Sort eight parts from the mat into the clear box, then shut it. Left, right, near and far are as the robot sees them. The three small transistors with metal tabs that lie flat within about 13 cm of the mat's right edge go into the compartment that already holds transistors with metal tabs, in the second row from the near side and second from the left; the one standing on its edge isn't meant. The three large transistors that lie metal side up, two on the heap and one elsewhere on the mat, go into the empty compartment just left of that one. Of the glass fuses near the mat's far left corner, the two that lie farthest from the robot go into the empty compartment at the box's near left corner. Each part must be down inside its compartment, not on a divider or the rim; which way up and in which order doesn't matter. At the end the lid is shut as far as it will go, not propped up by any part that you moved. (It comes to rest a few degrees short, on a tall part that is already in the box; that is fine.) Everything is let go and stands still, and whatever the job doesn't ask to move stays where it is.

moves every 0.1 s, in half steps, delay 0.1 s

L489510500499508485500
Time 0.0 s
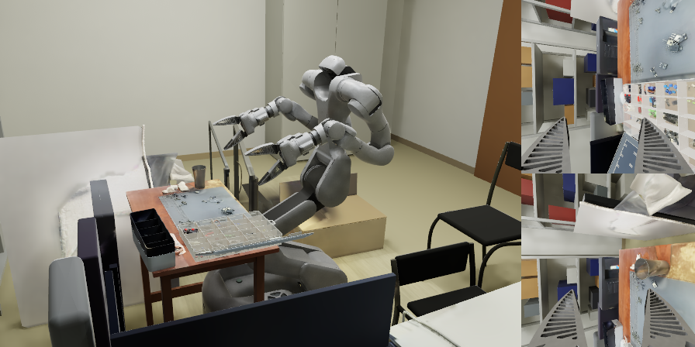C520 R449645762413538469535592516119e600647782 L490645648412536470534593512119e630652707

L477520498500514470500
L463502495496518471494e473480137
L462496495496518471494e503332018
L470522502496522458494e481226008
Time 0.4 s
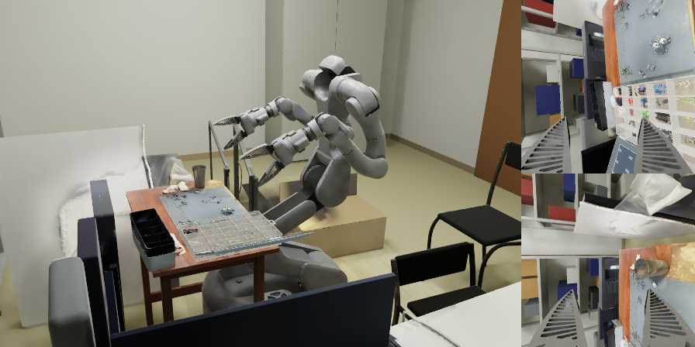C520 R449645762413538469535592516119e600647782 L486647648415548477547588511114e621656685

L471542502495524445500e427160056
L474552495492524433500e382130127
L480556480487522425500e352122204
L487554459482518421494e336132279
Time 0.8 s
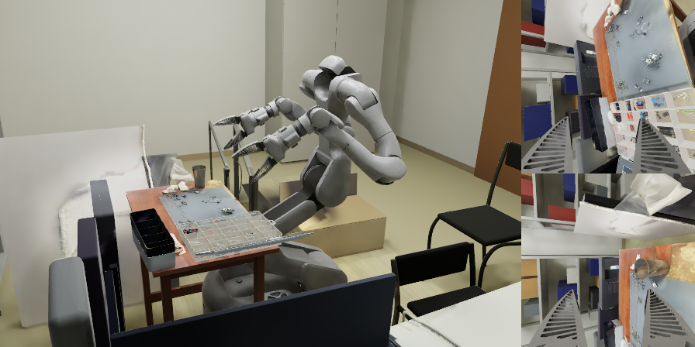C520 R449645762413538469535592516119e600647782 L480648657419558493558581504110e618637640

L492542433477512422494e332164347
L485522412473504433491e338210407
L474506414476500444494e345256446
L459498449477504447488e317266472
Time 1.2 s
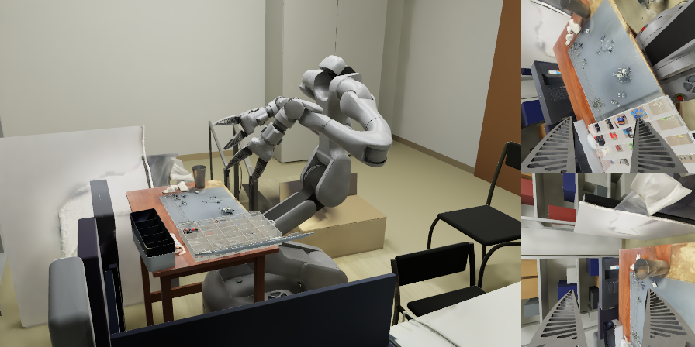C520 R449645762413538469535592516119e600647782 L477659666440580503579560488099e595605616

L447494483477508445491e287260501
L439490520477514441486e257254537
L434486553473520439491e235244578
L428480574468526437486e225238625
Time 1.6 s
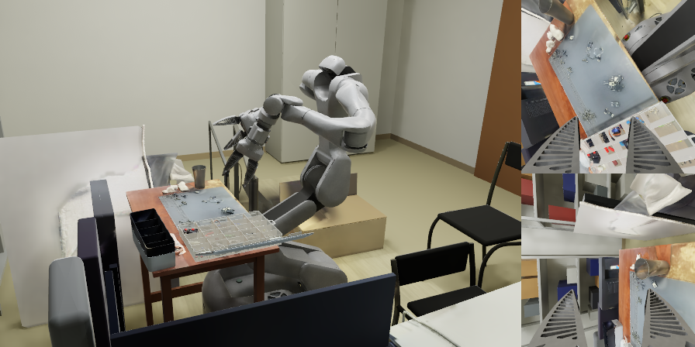C520 R449645762413538469535592516119e600647782 L472664673456590508588545482081e573590615

L422476585461530437491e226238675
L415472588457534442486e246250725
L407464587456534450491e286280773
L401464590463532461486e335332806
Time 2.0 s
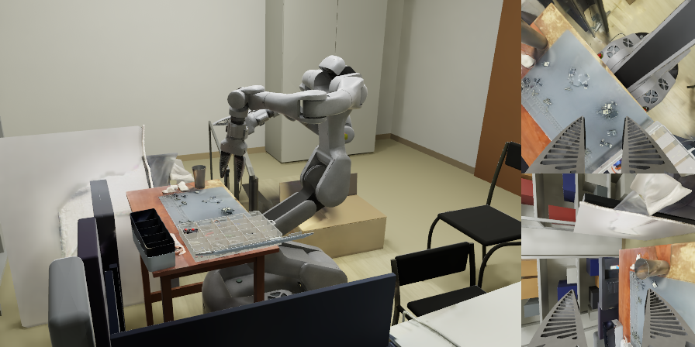C520 R449645762413538469535592516119e600647782 L467669692489599507593513465061e539569632

L409474603474532467491e381404838
L423508595485526482486e426472762
L431536585494520498491e455520684
L455568558501512509488e479532580
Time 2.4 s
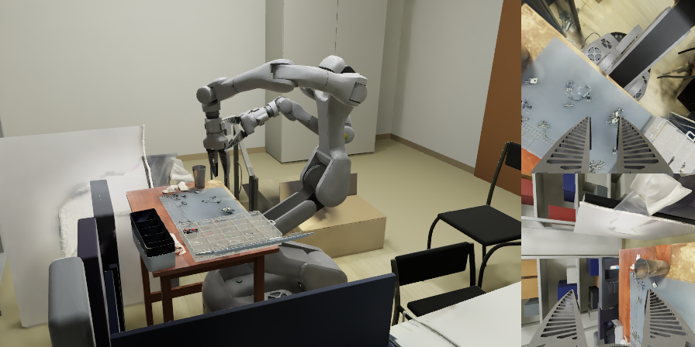C520 R449645762413538469535592516119e600647782 L456671705509600496587490451042e519553672

L489592524505504510492
L505598504505500508488
L507596498505500508493
L507576498504500506500
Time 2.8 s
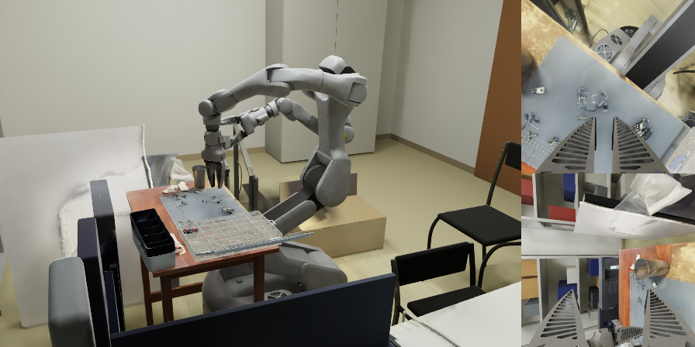C520 R449645762413538469535592516119e600647782 L452688711501600499585499448025e516559679

L507554498
L503528497
L503512499
L501504498
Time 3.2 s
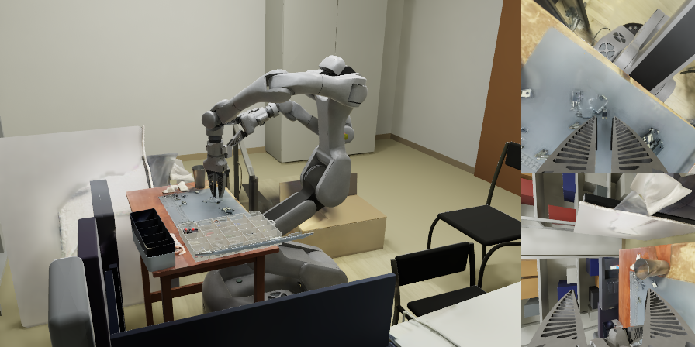C520 R449645762413538469535592516119e600647782 L453697711499600500585501448024e515564678

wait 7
L501510503
L502522507502500501500
L502522505
L501518503
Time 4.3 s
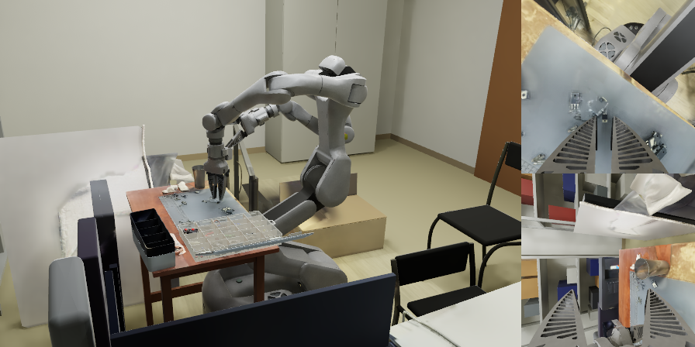C520 R449645762413538469535592516119e600647782 L453700711499600501585501448024e514565678

L500514500
L499512502
L499510502
L499510502
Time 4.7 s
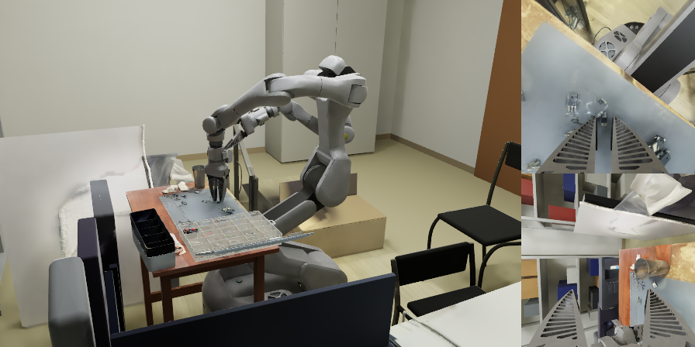C520 R449645762413538469535592516119e600647782 L453703712499600501585501448024e514567678

L500506500
hold
hold
hold
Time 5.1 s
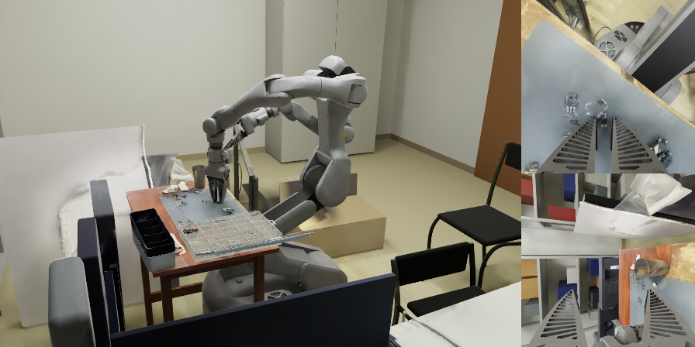C520 R449645762413538469535592516119e600647782 L453704711499600501586501448024e514568678

hold
hold
hold
hold
hold
hold
L499502502
hold
hold
hold
hold
hold
L500502500
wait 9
L500500500500500500482
L500500500500500500482
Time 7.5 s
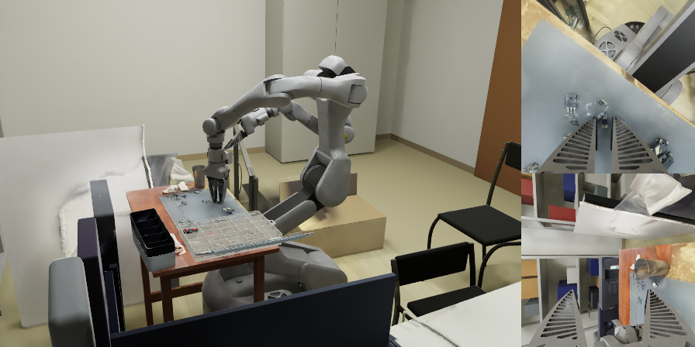C520 R449645762413538469535592516119e600647782 L453704712499600501585501448018e514568678

L500500500500500500494
hold
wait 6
L500472500500496500500
L501446498500492500500
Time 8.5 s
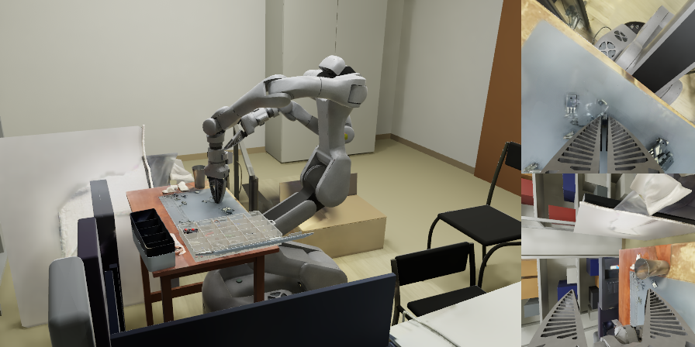C520 R449645762413538469535592516119e600647782 L453703712499600501586501448008e514567678

L502412484499478502500
L505396468499466502500
L517424430499462502500
L529462398499462502500
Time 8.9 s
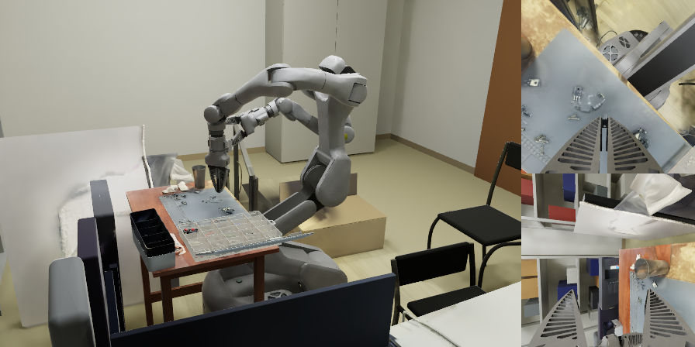C520 R449645762413538469535592516119e600647782 L455689708499600501593501463008e518557672

L539486382500464500500e538478401
L540490385500464500500e543488401
L542494385500464500500
L542496385500464500500
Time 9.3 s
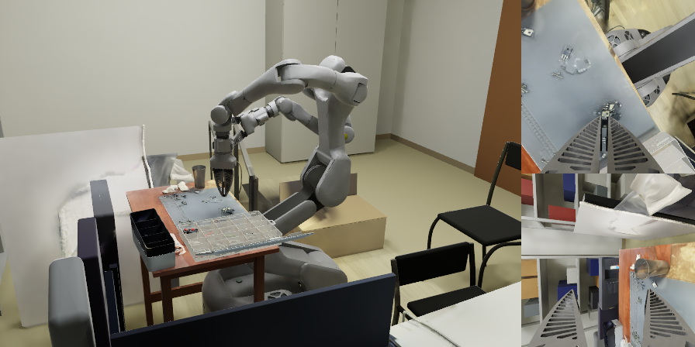C520 R449645762413538469535592516119e600647782 L463686686499600500599501486008e525552655

L541494387500466500500
L541492387500466500500e560504417
L540492389501464503500e566510418
L547498387502464501500
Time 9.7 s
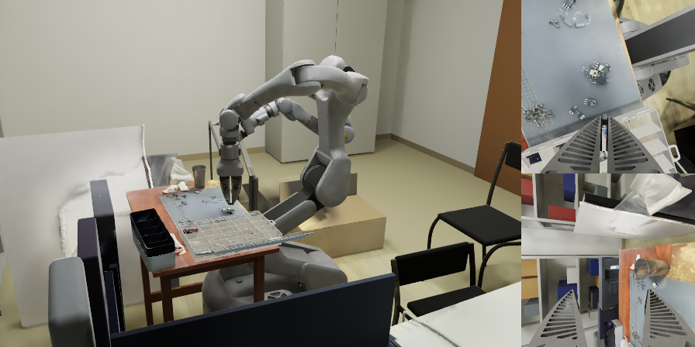C520 R449645762413538469535592516119e600647782 L471686664499600499600501510008e535551641

L545498387500464500500
L538494388500464500500
L536494394502470501500e563516449
L535492398501476503500e565520451
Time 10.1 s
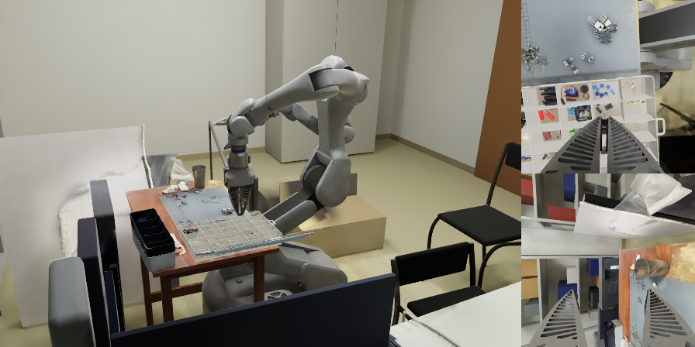C520 R449645762413538469535592516119e600647782 L479686642499600499595501532008e547552629

L536504413502484501500
L531512426500494500500
L514524456
L506536483
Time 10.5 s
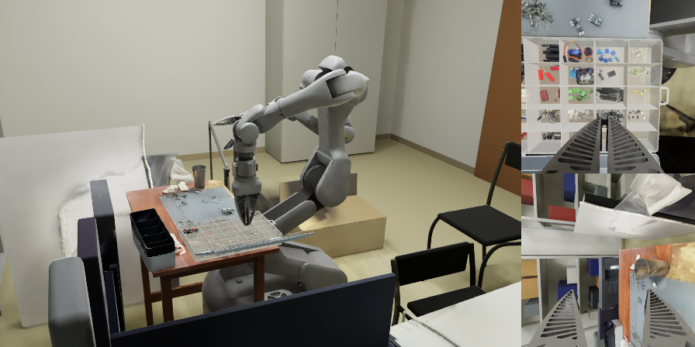C520 R449645762413538469535592516119e600647782 L486688625499600499592502540008e556556623

L503540497
L504540499
L502522501501500498509
L501508504503500499509
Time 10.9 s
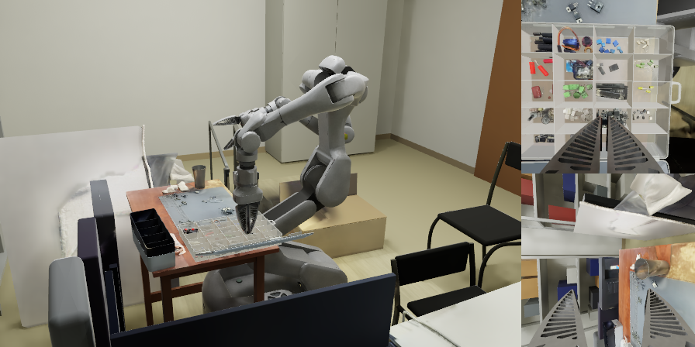C520 R449645762413538469535592516119e600647782 L486695623499600499591502540008e555559622

L499500504502500501507e504508495
L501498504
L506500502
hold
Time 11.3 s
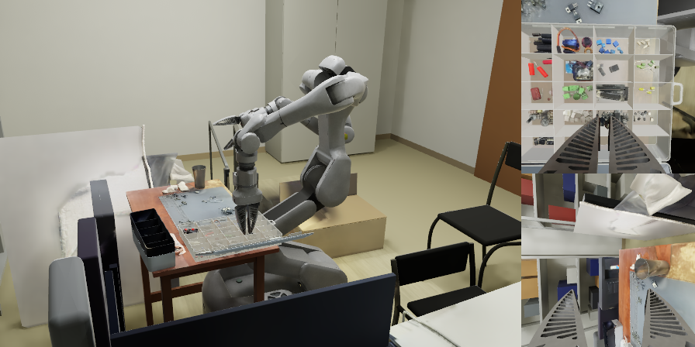C520 R449645762413538469535592516119e600647782 L486696623498600499592502540014e555560622

hold
hold
hold
hold
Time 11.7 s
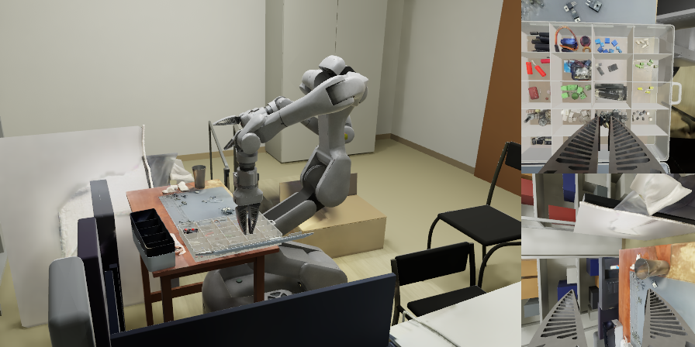C520 R449645762413538469535592516119e600647782 L486696624499600499592501540014e555560622

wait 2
L497468503
L494436506
L464444534499488502500
L439466563499474502500
L436494577499472497505
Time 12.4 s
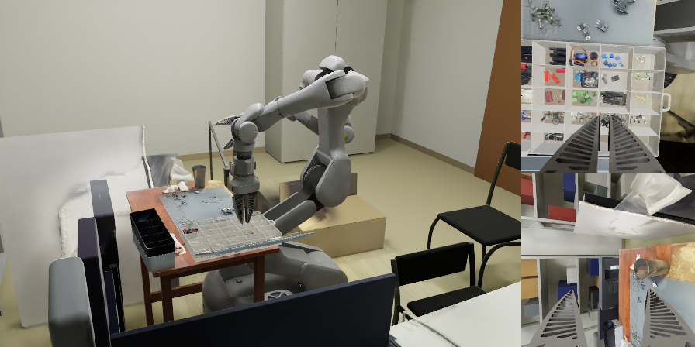C520 R449645762413538469535592516119e600647782 L481686629498600500589502546014e554556624

L437510579497472497505
L436516581497474497505e419540547
L440518583497474497500e421546552
L448526583499472496500
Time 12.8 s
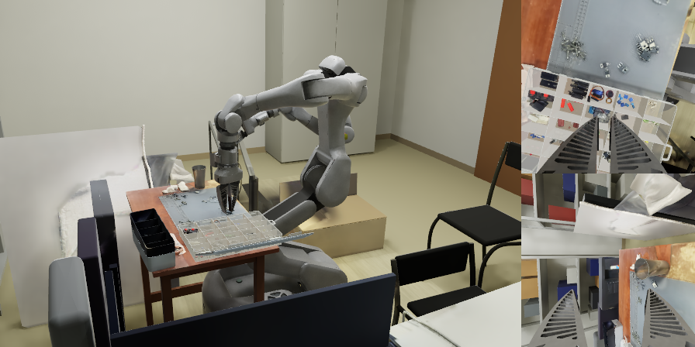C520 R449645762413538469535592516119e600647782 L466684645497600499577503564019e538559633

L443522586499472496500
L455544566499480496500
L469568550499486497500
L489564526501492498505
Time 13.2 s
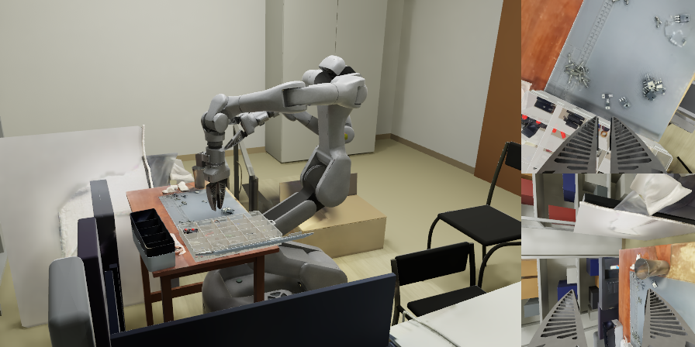C520 R449645762413538469535592516119e600647782 L454689659499600499565502576020e526567645

L504554512501498498505
L503530503e492506510
L501514504e494496511
L490496498
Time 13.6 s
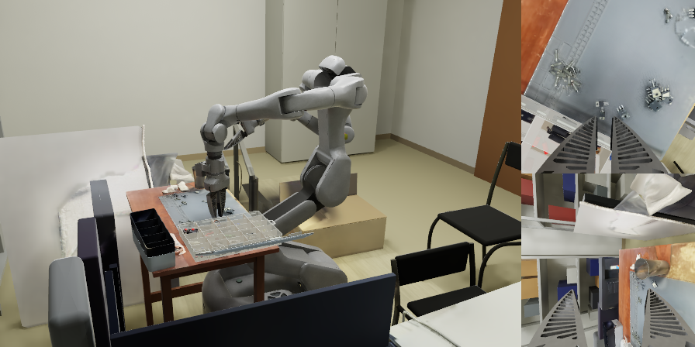C520 R449645762413538469535592516119e600647782 L455698662500600499563500578023e522573649

L494498500
L496500499
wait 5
L498510499500502500500
L499518497
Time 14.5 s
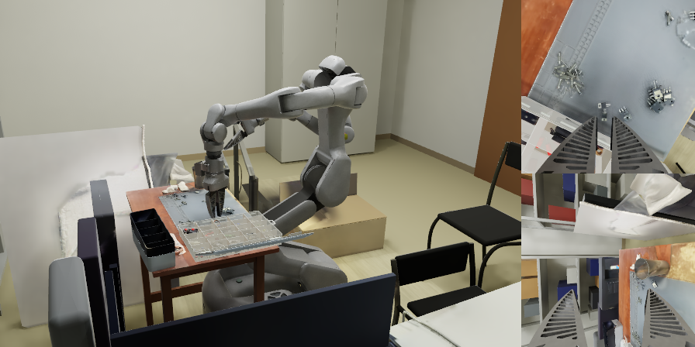C520 R449645762413538469535592516119e600647782 L454698662499600499564501577023e522572649

L503522499
L504526499
L502526501e492504516
L502526501e491502518
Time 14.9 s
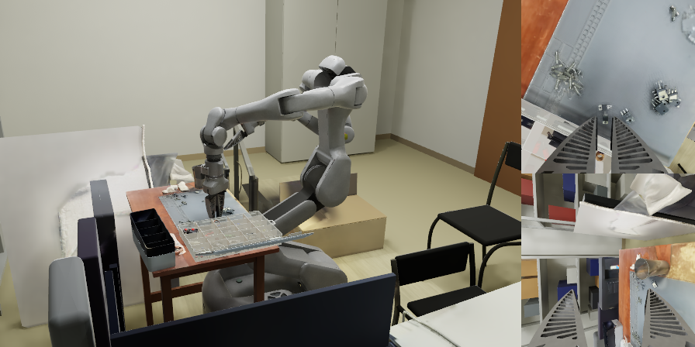C520 R449645762413538469535592516119e600647782 L454702661500600499564501577023e522574650

L493506502
hold
hold
hold
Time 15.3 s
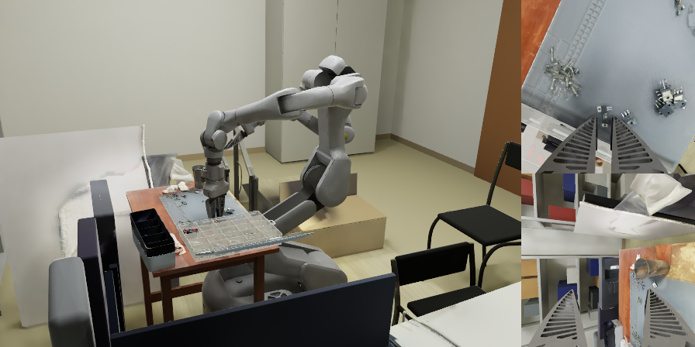C520 R449645762413538469535592516119e600647782 L454704661499600499564501577023e521574651

hold
L500500500500502500482
L500500500500502500482
L500500500500502500494
hold
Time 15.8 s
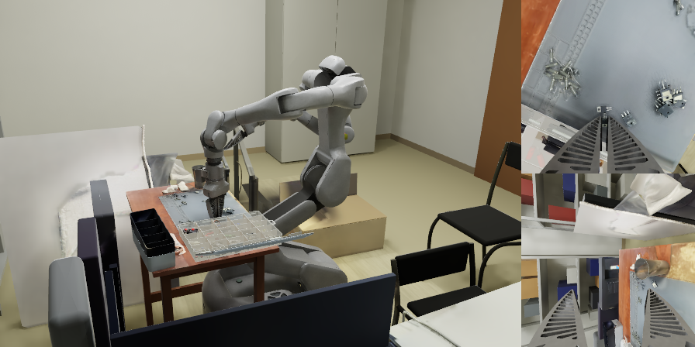C520 R449645762413538469535592516119e600647782 L454704661499600499565501576008e521574651

hold
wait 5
L500476500
L500450500
L505420491
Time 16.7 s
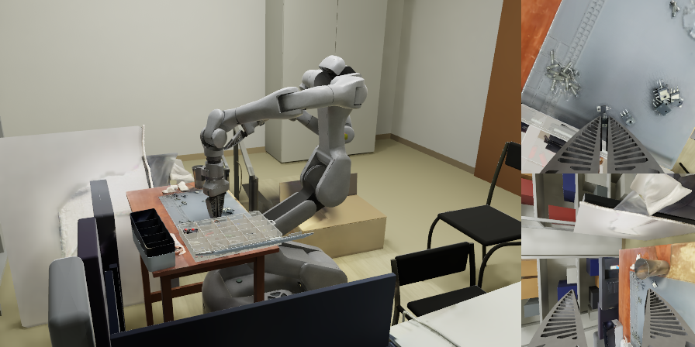C520 R449645762413538469535592516119e600647782 L454701662499600499565501576008e522571651

L511404487
L539426457500514500500
L563458433500532500500
L573478422502536501500
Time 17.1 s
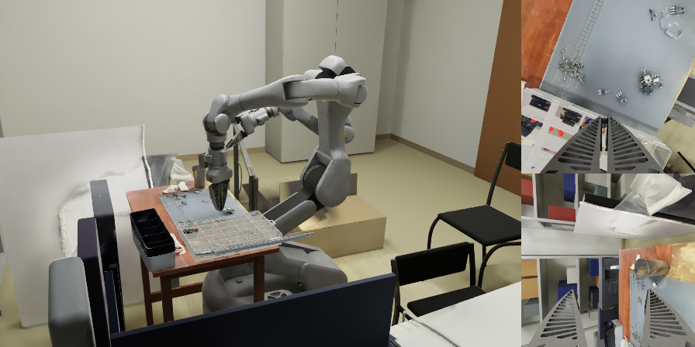C520 R449645762413538469535592516119e600647782 L460688656500600498571501570008e528561644

L572484426502534501500
L572490426501532503500
L571490428503534503500
L569490434504526501500
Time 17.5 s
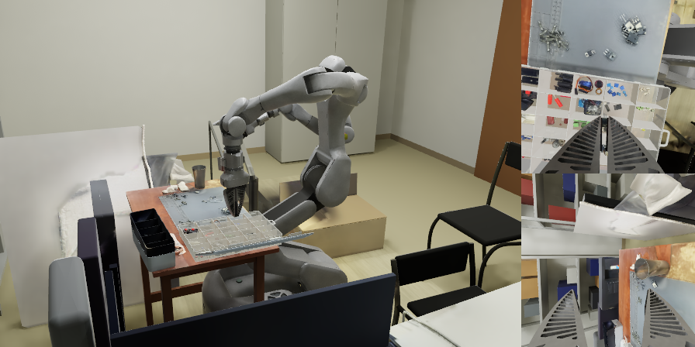C520 R449645762413538469535592516119e600647782 L476687640500600498587501550008e543554631

L560488439504516501500
L548500449501506503500e569512461
L538510459e557520467
L529530479
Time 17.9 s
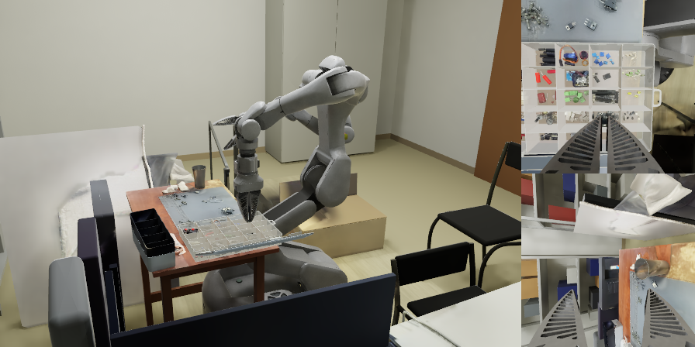C520 R449645762413538469535592516119e600647782 L488686627499600498592501540008e557554623

L513542492
L503542499
L503540499
L502524501500500500509
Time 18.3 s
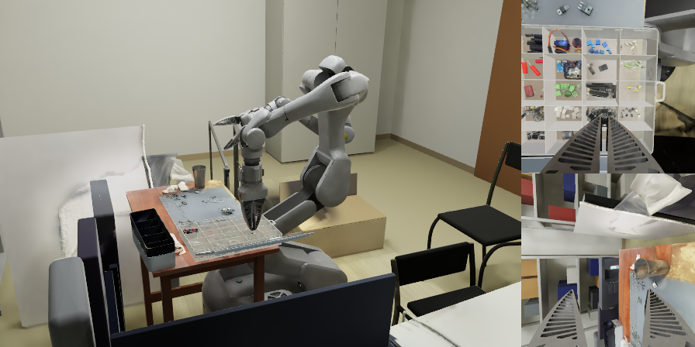C520 R449645762413538469535592516119e600647782 L491693625499600499591501540008e559557621

L501510503500500500509
L499502502500500500507
hold
hold
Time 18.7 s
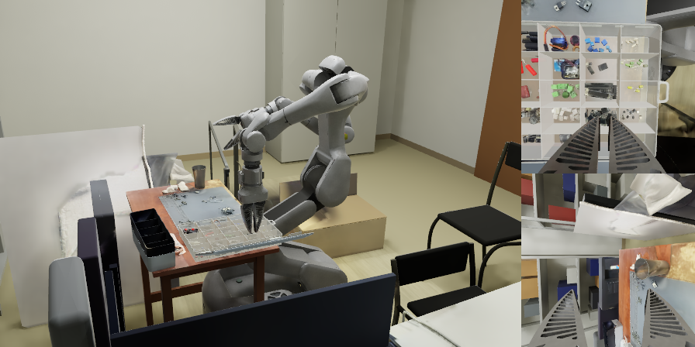C520 R449645762413538469535592516119e600647782 L491695625499600499592501540014e558559621

hold
hold
hold
hold
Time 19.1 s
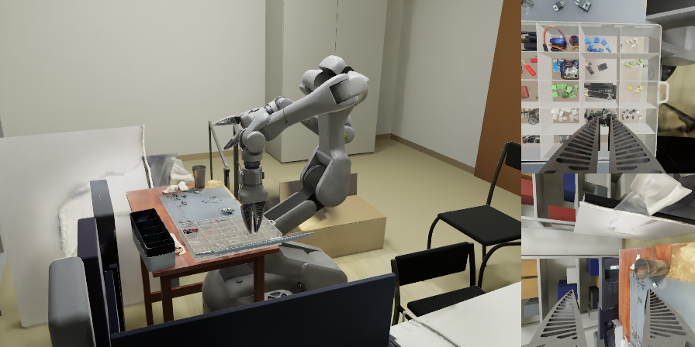C520 R449645762413538469535592516119e600647782 L491695625499600499592501540014e558558621

hold
L497470501
L494440504
L466444530502522501500
L438464552501544503500
L425484566499554502500
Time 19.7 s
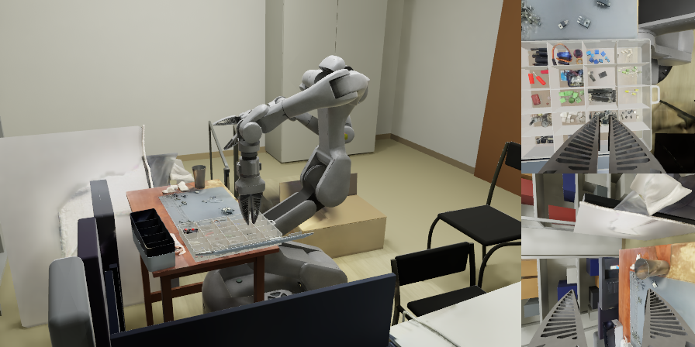C520 R449645762413538469535592516119e600647782 L487687629499600500595501531014e557555623

L427500571501554498500
L428506574499556497505
L428510574498556499505
L430508577501556498505
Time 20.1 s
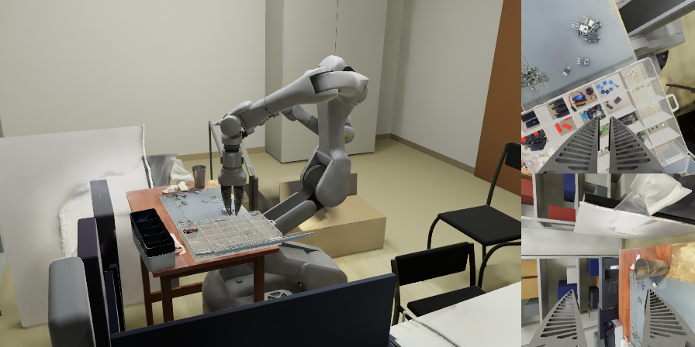C520 R449645762413538469535592516119e600647782 L471685643498600500600502494017e543555631

L430508575501556498500
L428510574499556497500
L430512575499556497500
L451538559498542499500
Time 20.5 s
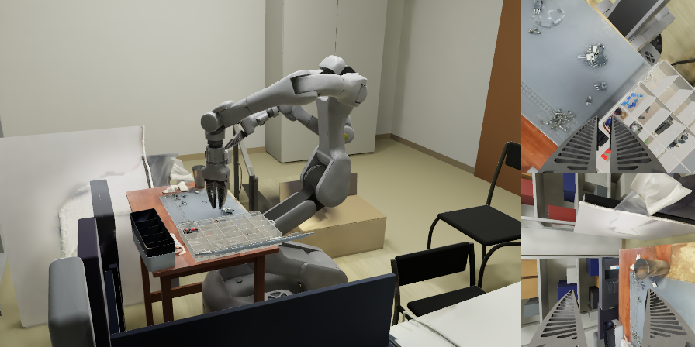C520 R449645762413538469535592516119e600647782 L456686658498600501590502456020e530560643

L471564538501526498500
L489560519501512498505
L501548509501504498505
L504524499
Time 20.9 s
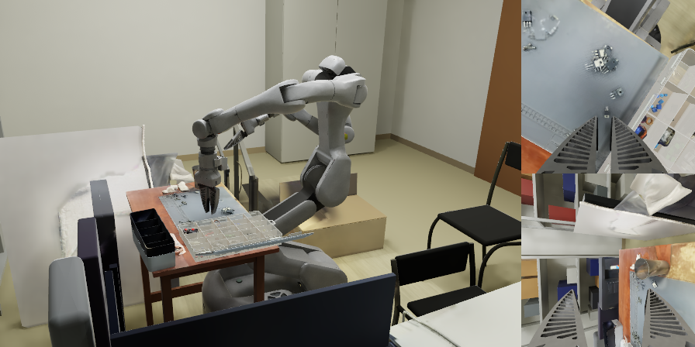C520 R449645762413538469535592516119e600647782 L450695665499600502582502443022e521568652

L504510495
L501502496
L503502497
L503502497
